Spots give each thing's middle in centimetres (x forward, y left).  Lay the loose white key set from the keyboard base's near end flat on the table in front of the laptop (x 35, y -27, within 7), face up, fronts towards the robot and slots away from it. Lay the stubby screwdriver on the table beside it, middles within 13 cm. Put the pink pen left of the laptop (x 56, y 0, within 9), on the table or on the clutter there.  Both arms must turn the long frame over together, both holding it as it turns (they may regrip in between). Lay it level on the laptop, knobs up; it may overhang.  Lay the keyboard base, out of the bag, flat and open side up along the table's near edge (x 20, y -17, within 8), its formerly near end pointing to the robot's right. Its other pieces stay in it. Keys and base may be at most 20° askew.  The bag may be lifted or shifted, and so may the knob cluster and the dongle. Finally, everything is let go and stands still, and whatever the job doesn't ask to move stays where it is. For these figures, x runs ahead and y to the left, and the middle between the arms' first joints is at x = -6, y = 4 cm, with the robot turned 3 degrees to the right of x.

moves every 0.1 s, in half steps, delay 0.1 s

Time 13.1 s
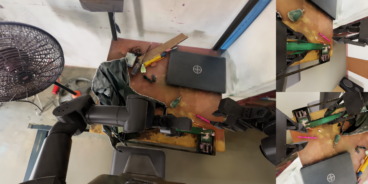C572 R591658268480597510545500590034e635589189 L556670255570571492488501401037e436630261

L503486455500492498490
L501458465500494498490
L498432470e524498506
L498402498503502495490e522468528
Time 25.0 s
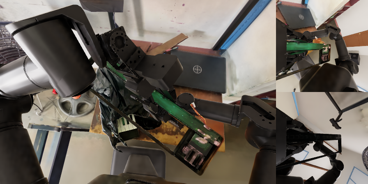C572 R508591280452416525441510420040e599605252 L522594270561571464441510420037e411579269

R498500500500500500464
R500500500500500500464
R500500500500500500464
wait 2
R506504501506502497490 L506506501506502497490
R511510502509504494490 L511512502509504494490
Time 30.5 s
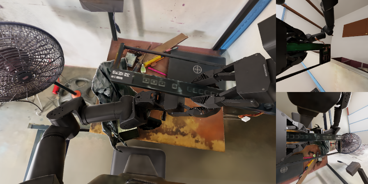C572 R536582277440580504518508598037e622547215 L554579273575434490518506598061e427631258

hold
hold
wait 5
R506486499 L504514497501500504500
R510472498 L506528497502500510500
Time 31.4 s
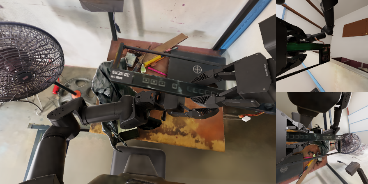C572 R536581277440580504517508598036e622547215 L554580274575435490518506598063e427631258

R513464506 L511546496501500514500
R516464507 L513550495503500516500
R528476529502502500490 L507546482498502519500
R540486549 L499538474491504518500
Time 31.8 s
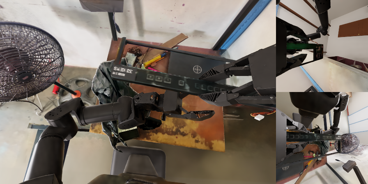C572 R540574279441580505517506598036e621546215 L556590273583445491516509598063e423630257

R548516568500500498490 L490530467482510524500
R551540582 L484530472476510533500
R551564582500500498490 L473524479477510537500
R550572578 L469524478477510539500
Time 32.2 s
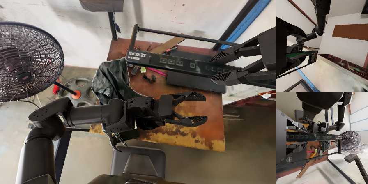C572 R550580294442581506515503599036e621549219 L553597269593463494518529594063e412623256

R545580571498502498490 L462524485477508539500
R544584569499504496490 L458522486477506537500
R539592564 L453522491479504539500
R536594558 L451522491479504539500
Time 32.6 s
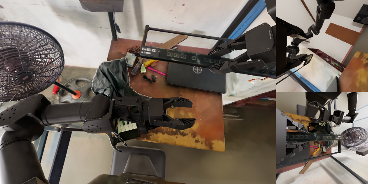C572 R558595308444582508516502599036e621554225 L544605266599491494510552585063e399610255

R535602554500504498490 L448520496481500538500
R534602550 L446524496479500541500
R531606543 L442526495479498541500
R528610539498504498490 L439524500481496538500
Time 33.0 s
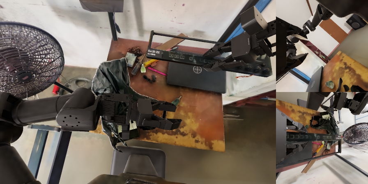C572 R565615319444583509517501599036e621561230 L533611266598520494491566574063e391598252

R525614534 L436528498479496539500
R524614530499502496490 L435528503481494540500
R521616524 L433532503481492540500
R516616521498504498490 L431534499479490539500e490482490
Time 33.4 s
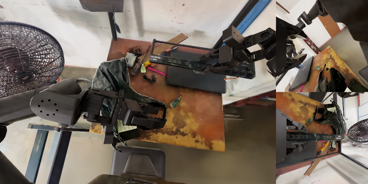C572 R569637326446584510518499598036e619569236 L519619265588547493467571562063e387591249

R515616513 L427536500479488539500e489488488
R514612509 L427534500479488539500
R509594504 L426536498479486537500
R506576501 L426538496479484537500
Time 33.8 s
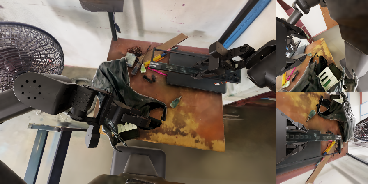C572 R571658328446584510519500598036e617577241 L503627264572569491442567546063e385587246

R504554499 L424540495479482537500
R504544497 L424540495479482537500
R504534499 L434536495480482531500
R504530499 L444530495483484526500
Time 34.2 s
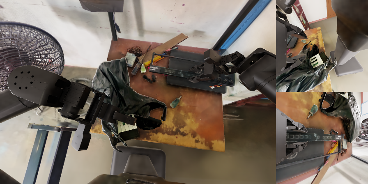C572 R571666328446584510519500598036e615582243 L488635263553584487421555527063e382586243

R504520499500502500522 L458522494487488519500
R502514500500502500522 L471514496493490514500
R502508500500500500520 L485506497495496507500
R502506498500500498509 L497500496
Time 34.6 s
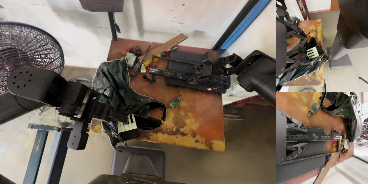C572 R571668329446584511519500598052e615583243 L481638263545588485414547518063e381586241

R504506497
R502504498
R504506497
R504504497
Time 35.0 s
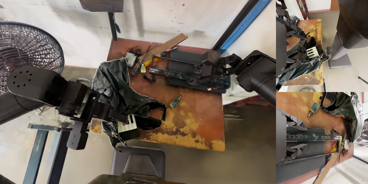C572 R571668328447584511519500598058e615583243 L481639263545588485414547517063e381586240

R502504498
hold
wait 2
R500480500 L496504499497496505500
R500460500 L489506498494490509500
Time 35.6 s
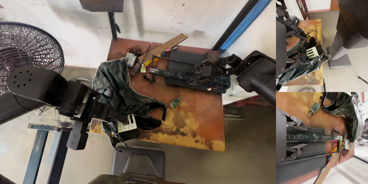C572 R571668328447584510520500598058e616582242 L480639263544589484413546516063e380586240

R498436502504498501500 L469518496487484515500
R496426501506496501500 L448530496483478520500
R480428471516490499500 L432540495480474524500
R462434440526486497500 L424542488479472527500
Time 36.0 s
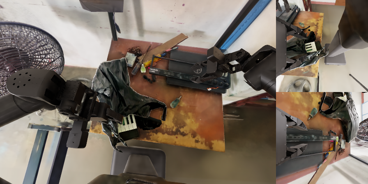C572 R571657327447584512518497598058e618578238 L473643262535592481407536502063e379586238

R442454412519488502500 L431538489480472531500
R430468404510492508500 L441530489480472531500
R426482403502498512476 L460520492483478528500
R424486405497500515476 L470514494485480525500
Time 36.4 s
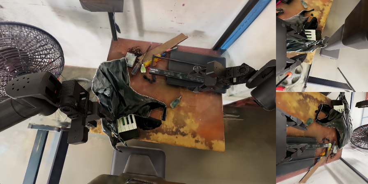C572 R558649308443580519514486598053e628575222 L458650260517594472403511477063e377587233

R422490405493502516482 L487508494489486518500
R421494410489504518493 L495504497494492511500
R417496412487504519500 L500500498497496505500
R418500414485506517500
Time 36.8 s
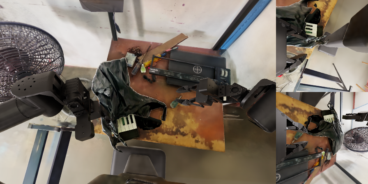C572 R542648290434573516519495598034e631577215 L456651259511594468405500470063e378587235

R416504415483504516500
R416508417483502516500
R415512419484498511500
R410514418485496507500
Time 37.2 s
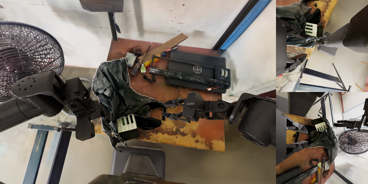C572 R527649275428568511522508597034e631578216 L456651259511594468405500469063e378587235

R409518420488492502500
R411522422489488498500
R412526426496480489500
R412528426500474482500
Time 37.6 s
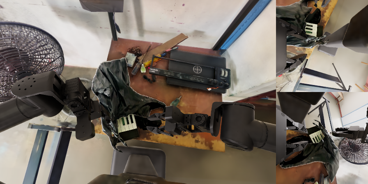C572 R507654258429570500515516598034e621576232 L456651259511594468405500469063e378587235

R422528436507468472500
R434528446512466467500
R451520467516466466500
R463516477516466466500
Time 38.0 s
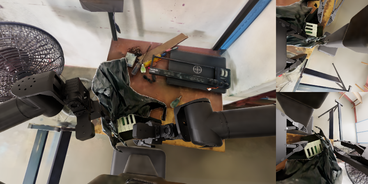C572 R494661245448585490495509599034e599568253 L456651259511594468405500469063e378587235

R474510491517470470500
R481506498517474474500
R490502502513482481500
R493498504509486486500
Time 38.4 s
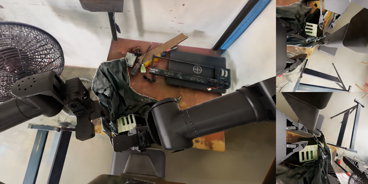C572 R491663243466594490479502598034e579561261 L456651259511594468405500469063e378587235

R497498505505494493500
R494496503e498506502
R499498504e505510503
R496498501
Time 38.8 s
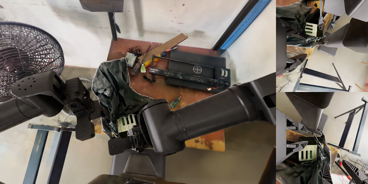C572 R491663243471595492475501597034e574559262 L456651259511594468405500469063e378587235

R496498503
R496498501
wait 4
R504520501 L503514504500504500500
R509538502500496500500 L504528507
R510530498 L505540505498504500500
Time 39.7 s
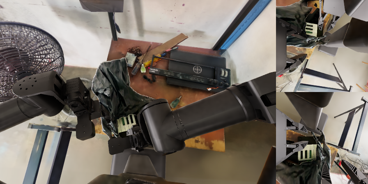C572 R491666244470595492473500596034e574561263 L457653260510594468404500471063e378588236

R506512497e507522505 L503546504498506500500
R504522501e507534507 L502542500
R507540503 L502536498
R508540498 L499530496
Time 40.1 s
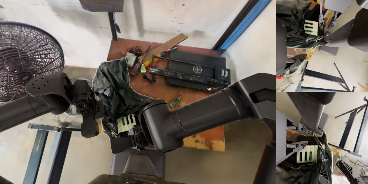C572 R491671244470595492473500596034e575566264 L457661261509594468404500473063e380590239

R504528497 L499526496
R502516498500500500466 L500516498500500500460
R502510500500500500466e509526502 L502510498500500500460
R502504500500498500476e509522502 L502506498500500500460
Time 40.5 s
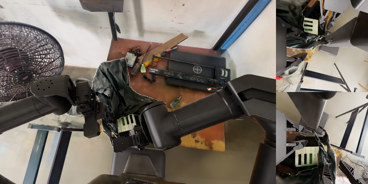C572 R492675244471595492473500596007e575571265 L457664261509594468404500473036e380591239

R500502500500500500494 L500504498498500500464
R502502498500500500494 L500502498498500500473
R502502498500500500494 L500502498498500500474
L500504498500500500475
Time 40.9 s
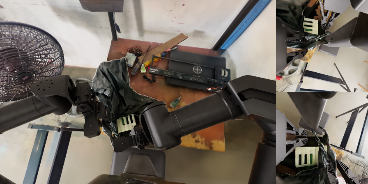C572 R492675244470595492473500596007e576573265 L457664261509594467404500473025e380591239

L500502498500500500475
hold
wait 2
R504498491 L500498500
R507494482498498498494 L502496502
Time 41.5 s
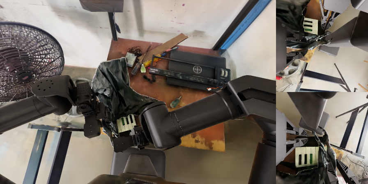C572 R492675244470595492473500596007e576572265 L457665261509594467404500473025e380591239

R516490468 L505490505500496500490
R523488463496496499494 L508484509
R539492458498490500494e535508491 L511484514502494500490
R551498459500488500494e547510489 L514490520502490500490
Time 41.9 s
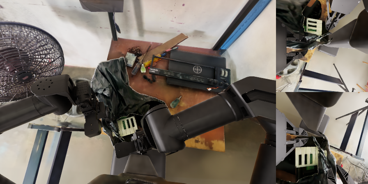C572 R496673238471595490470501595007e580572264 L458663262510594467405499469025e380590240

R565500459498482500494 L518494521502488500490
R577500465498478498494 L521494522502486500490
R583498476500478498494 L521494522502484500490
R584500479500478498494 L518494521502482500490
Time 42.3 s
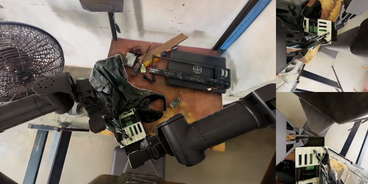C572 R510673232473595485457502590007e593571258 L461663265513594468409499459025e381590241

R582500484500480500494 L518494517502482498490
R579500487500480500494 L515494515502484498490
R580500490498480498494 L511494514502484500490
R580498492498480498494 L511494512502484500490
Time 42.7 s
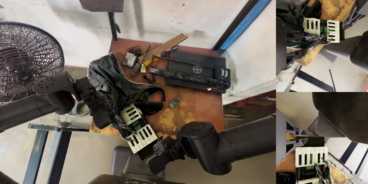C572 R526673230475595481443501582007e609567245 L464663268517594470415499447025e381590241

R583500496500480498494 L506494511502484500490
R585500498500480498494 L504494509502484500490
R586500501498482498494 L499494506502488500490
R587502505498484500494 L497494505502490500490
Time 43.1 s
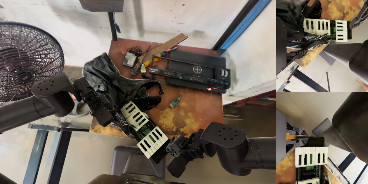C572 R543673230479595477430502571007e621561229 L464663269520594472421499439025e380590239

R587502509500482500494 L493494504504494499490
R585500510500482498494 L490494502504496497490
R586500514500484498494 L486494503502502498490
R587500516500484500494e515494450 L484496501
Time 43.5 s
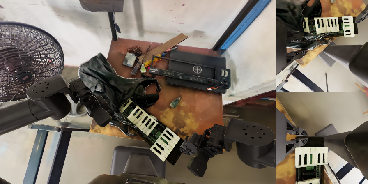C572 R558673231482595474421502561007e627559217 L462663268522594473423500436024e379590237

R587500518502484500494e511498461 L482498503502508500490
R585502518502484500494 L480498502502512500490
R583500520500482498494 L478498504500514500490
R584500522500482498494 L477498509500516502490
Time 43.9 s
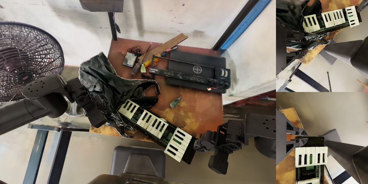C572 R575673234485595472413501550007e628557210 L458662268520594472419500442024e378589235

R584502524502484500494 L480498514502520500490
R584502524500484500494 L483498518502522500490
R581500529500484498494 L482498524500522500490
R578500534502484498494 L487498527500522500490
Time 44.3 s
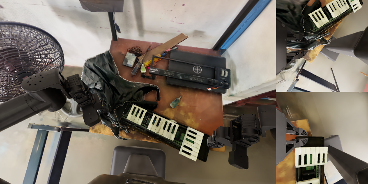C572 R594673239490595470407502536007e628558211 L454663271515594469410500457024e379590238

R576500536502482500494e503524518 L489498529502520500490
R575502538500482500494e501526526 L491498528502518500490
R565502540500484500494 L495498527502514500490
R557502542500486500494 L499500527502512500490
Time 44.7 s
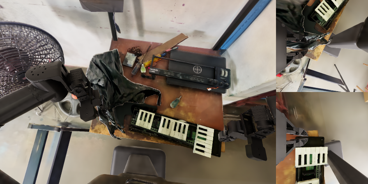C572 R609673246494595469403501523007e628562216 L451663275510594467405499469024e382590243

R544504536500486500494 L500502520502508500490
R534506530500488500494 L501504514502506500490
R522508520500492502494 L502502508
R515508513 L503502504
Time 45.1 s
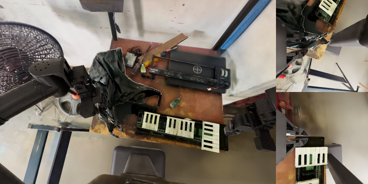C572 R616674252496595469401501516007e626564222 L451664278509594467404500473024e384591245

R508506509500498500520 L503500504500500500534
R505502505500498500520 L503498504500500500534
R502500502500498500516 L500498502500500500530
R502502500500500500506 L500498502502500500513
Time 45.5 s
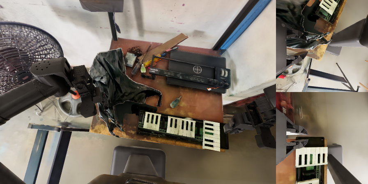C572 R617675254496595469401500514024e625565224 L451664278509594467404499473054e385591246

hold
hold
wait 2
R500482500 L500482502
R500464500 L500464502
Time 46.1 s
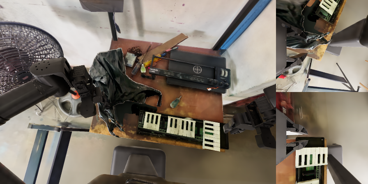C572 R617674253496595469401500514025e625564223 L451663278509594467404499473057e384590245

R493452497503508493500 L498438502
R488450490502516487500 L494422501
R458468472505522485540 L484420503
R432488454511526482540 L476424505
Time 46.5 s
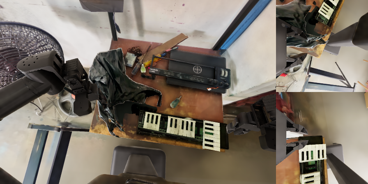C572 R614665253501596472404508525034e626558216 L449649278509594467404499473058e383587244

R409500442520508496540 L480444504
R403502444526490507540 L487460505
R421502463528482509531 L494482501
R444502474526478507520 L498494500
